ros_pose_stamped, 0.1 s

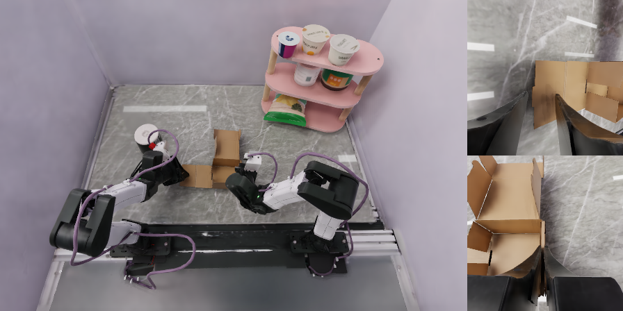R 268 -45 63, 94 4 -35, -1 -99 -14, 6. L 264 188 39, 65 -37 -67, 2 -87 49, 42. Camera -187 17 949, 51 -3 -86, -2 -100 3
right_pose: {position: {x: 0.2678, y: -0.0446, z: 0.0629}, orientation: {x: -0.820, y: 0.044, z: -0.568, w: 0.057}}
right_gripper: {position: 0.0063}
left_pose: {position: {x: 0.2637, y: 0.1881, z: 0.0390}, orientation: {x: 0.908, y: 0.095, z: 0.332, w: 0.236}}
left_gripper: {position: 0.0421}

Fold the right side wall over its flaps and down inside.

right_pose: {position: {x: 0.2677, y: -0.0446, z: 0.0629}, orientation: {x: -0.820, y: 0.044, z: -0.568, w: 0.057}}
right_gripper: {position: 0.0000}
left_pose: {position: {x: 0.2676, y: 0.1762, z: 0.0430}, orientation: {x: 0.906, y: 0.105, z: 0.339, w: 0.230}}
left_gripper: {position: 0.0431}
